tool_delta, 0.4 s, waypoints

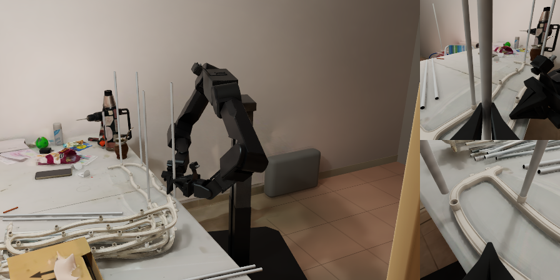R -188 885 1751, -25 45 -86, -96 -1 28, 0. L -144 788 1658, -88 -2 47, 47 0 88, 9. Base. Camera 910, 0 34 94, 100 0 0

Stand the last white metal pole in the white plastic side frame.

R494502500499497500500 L500502500499500500491 B500500500
